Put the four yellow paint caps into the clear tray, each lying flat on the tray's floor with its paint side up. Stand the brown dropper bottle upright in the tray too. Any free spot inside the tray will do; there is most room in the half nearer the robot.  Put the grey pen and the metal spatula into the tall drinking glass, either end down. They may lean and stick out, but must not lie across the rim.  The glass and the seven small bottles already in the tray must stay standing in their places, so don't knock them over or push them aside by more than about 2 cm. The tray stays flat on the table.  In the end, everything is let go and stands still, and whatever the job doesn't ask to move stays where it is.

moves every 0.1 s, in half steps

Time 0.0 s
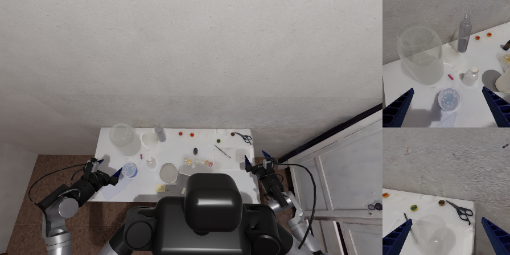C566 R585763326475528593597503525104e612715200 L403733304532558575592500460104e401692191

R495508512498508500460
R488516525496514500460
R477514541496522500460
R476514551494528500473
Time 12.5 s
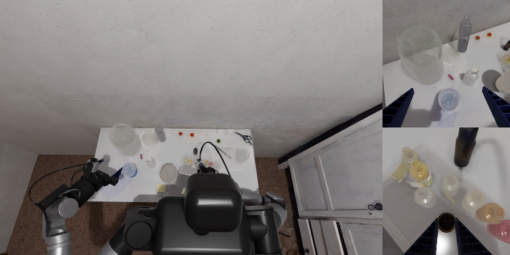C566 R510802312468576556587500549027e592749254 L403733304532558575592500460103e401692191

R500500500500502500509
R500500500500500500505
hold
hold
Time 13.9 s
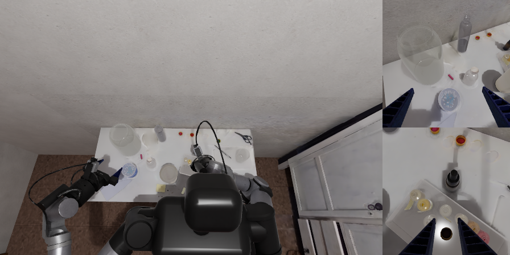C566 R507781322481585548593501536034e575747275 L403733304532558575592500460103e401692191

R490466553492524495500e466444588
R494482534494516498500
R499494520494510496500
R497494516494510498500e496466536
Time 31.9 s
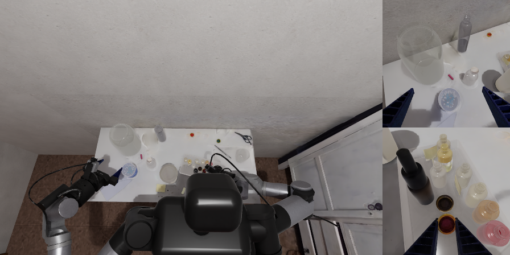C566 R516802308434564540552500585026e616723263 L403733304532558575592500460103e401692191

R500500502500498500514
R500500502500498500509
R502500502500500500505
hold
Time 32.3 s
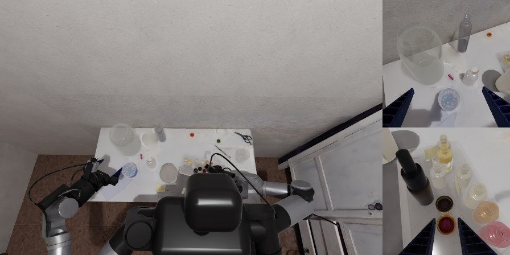C566 R516802309434564540551500586034e616722264 L403733304532558575592500460103e401692191

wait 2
R506476498498500496500
R510454497496500494500
R495426510497502492500
R487414519493504489500
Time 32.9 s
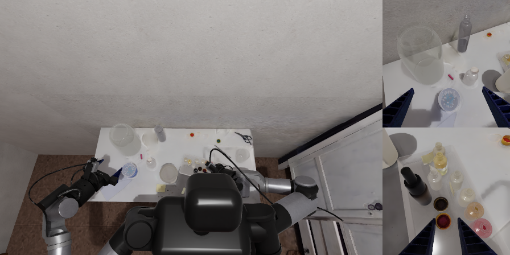C566 R518794309439570538554501584034e617715269 L403733304532558575592500460103e401692191

R477426543496500494500
R480448563500498496500
R485466565500498496500
R489476569500498496500
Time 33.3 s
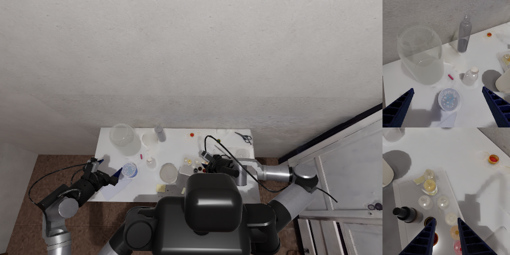C566 R515784320442573536554501584034e613707280 L403733304532558575592500460103e401692191

R491488572500496498500
R493492572500496498500e478486531
R495498572500496498500e476494528
R493500576
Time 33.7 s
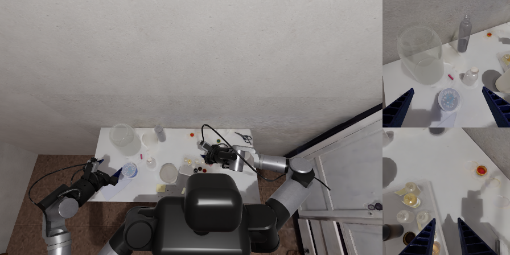C566 R513783334442574534551501586034e608704286 L403733304532558575592500460103e401692191

R495502576502498500500
R491508572
R489510573504498502500
R489510569
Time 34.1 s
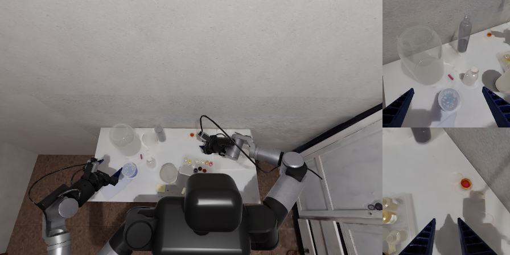C566 R512785348440573533549500587034e602704292 L403733304532558575592500460103e401692191

R487518565504502504500
R482518559504502506500
R485520545504502506500
R489516537504502504500
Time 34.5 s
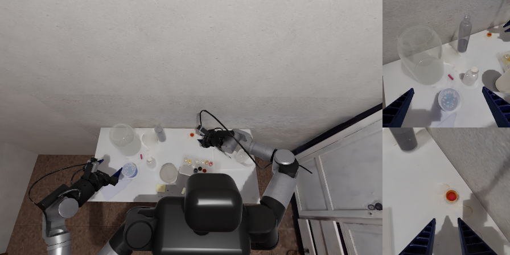C566 R509789359438570536550499587034e596707295 L403733304532558575592500460103e401692191

R491510519
R489508515502502504500
R485510513504500506500
R487512511502500506500
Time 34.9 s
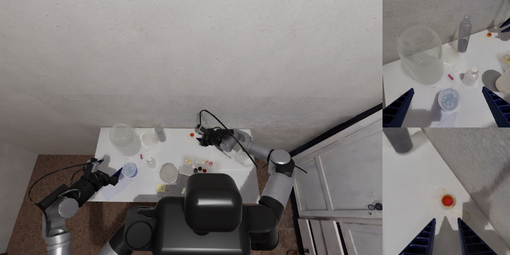C566 R507791362437568537550499587034e593710296 L403733304532558575592500460103e401692191

R489508509502502506500
R489506509504502506500e494522496
R487508507
R489508507502500504500
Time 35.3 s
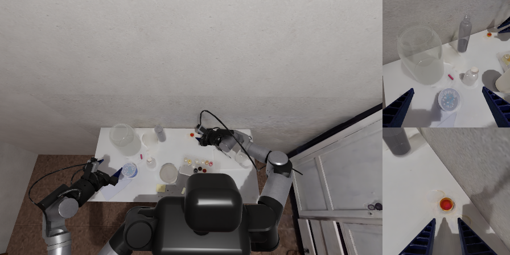C566 R506793364435565539551500586034e592714295 L403733304532558575592500460103e401692191

R489506509
R494504506
R494498502
R496498500
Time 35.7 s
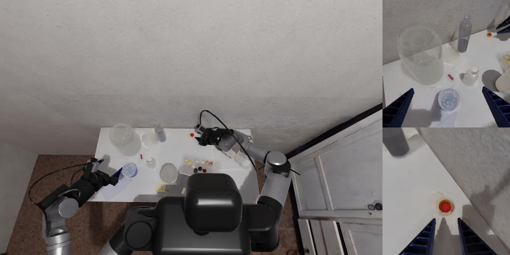C566 R505794365435565539551500586034e590715295 L403733304532558575592500460103e401692191

R496498500
R496498500
R496498500
R496498500
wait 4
R488510505500500502508
R475522510500502502508
R485518507500502502505
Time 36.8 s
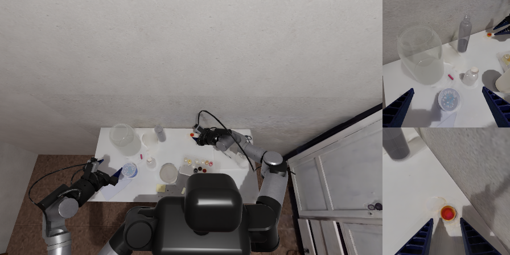C566 R501796366433564539551500586041e587718296 L403733304532558575592500460103e401692191

R491516507
R491520511
R487520509
R493518508
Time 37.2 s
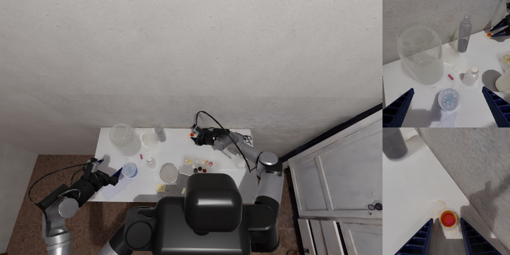C566 R499799367433563539551500586042e583721296 L403733304532558575592500460103e401692191

R498510504
R500508504
R498510506
R496512506
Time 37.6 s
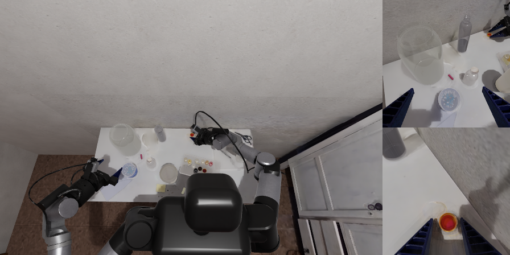C566 R497801368433563539551500586042e581722296 L403733304532558575592500460103e401692191

R496512506
R498512504
R500508502
R502504500
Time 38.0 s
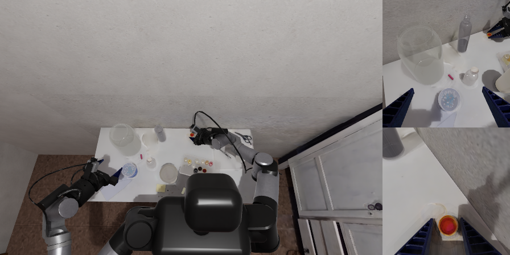C566 R497803369433563539551500586042e579723296 L403733304532558575592500460103e401692191

hold
hold
R502502500500500498473
R502502500500500498474
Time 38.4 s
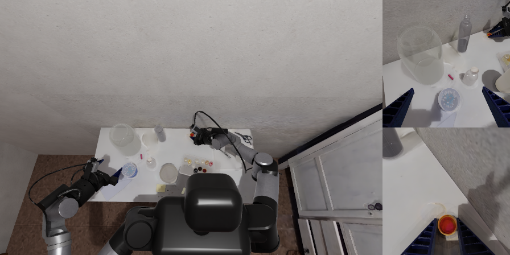C566 R497803369434564539551500586028e579723296 L403733304532558575592500460103e401692191

R500500500500500500485
R500500500500500500490
R502500500500500500490
R502500500500500500490
R505482490498496500490
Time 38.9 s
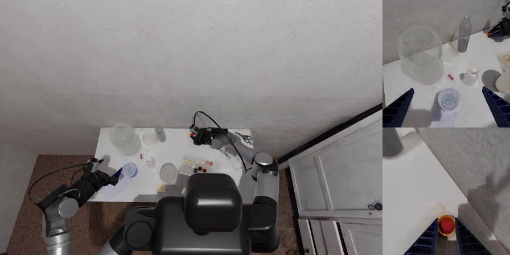C566 R497802368433564539550500586026e580723296 L403733304532558575592500460103e401692191

R507462480498492498490
R514456465500488498490
R518464445502484500490
R522476443500484500490
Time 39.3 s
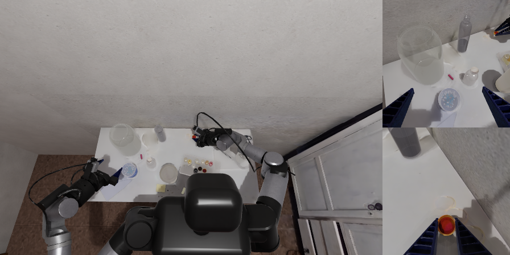C566 R501795361431564533543500590026e589717295 L403733304532558575592500460103e401692191

R520478441500484500490
R522474439500486500490
R524476438500486500490
R525480434500486500490e548492467
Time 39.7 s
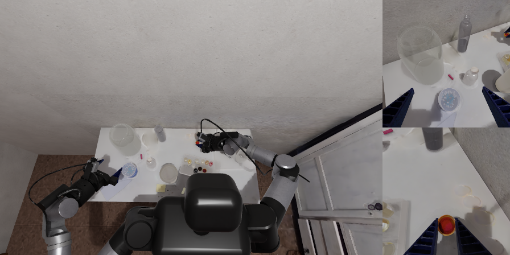C566 R506790349428564526534500594026e600713290 L403733304532558575592500460103e401692191

R525480434498488500490e547492465
R522478435500488502490
R522478437500488502490
R523484433500490500490
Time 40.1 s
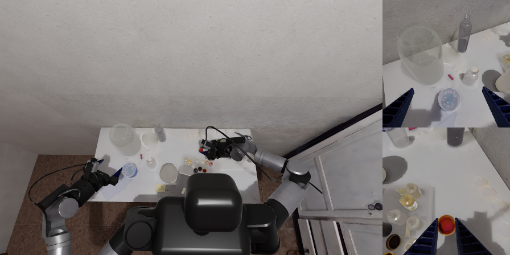C566 R511786336426564520526500597026e609710283 L403733304532558575592500460103e401692191

R522484435500490500490
R521488431500492500490
R523492429500494500490
R521494429500494502490
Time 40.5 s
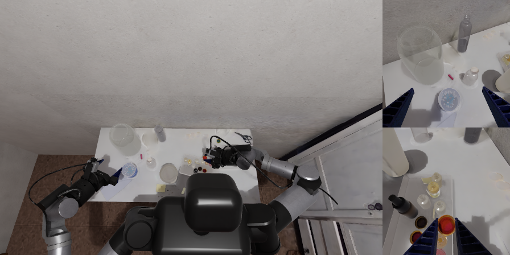C566 R516784322425564516521500598026e616706276 L403733304532558575592500460103e401692191

R523508431
R523518431
R523522433498498500490e523502457
R522534449e514516465
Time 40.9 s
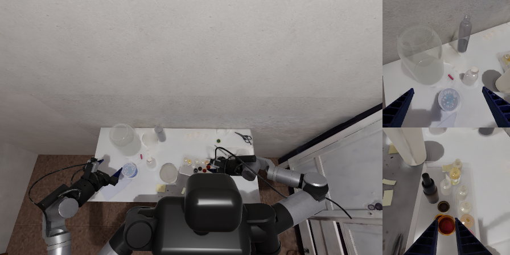C566 R521787309425564515519500598026e620705269 L403733304532558575592500460103e401692191

R518542467
R518542477
R513536479
R507522488
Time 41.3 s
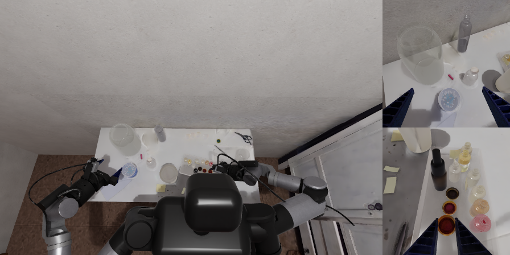C566 R524794305425564515519500598026e621708265 L403733304532558575592500460103e401692191

R500520496
R498520502
R498522500
R498518502
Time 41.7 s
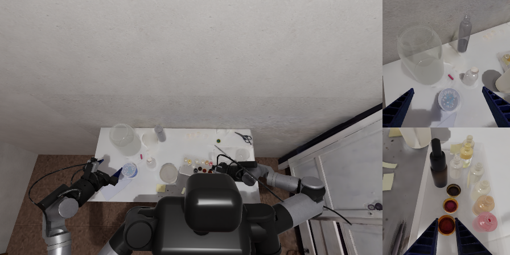C566 R523798305425564515520500598026e620710266 L403733304532558575592500460103e401692191

R498516502
R500516500
R498516500
R498516500
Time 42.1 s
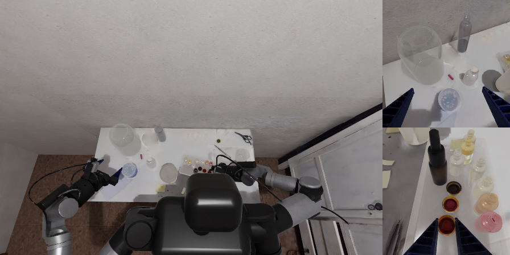C566 R523801305425564515520500598026e620712266 L403733304532558575592500460103e401692191

R500510500
R502504500
hold
hold
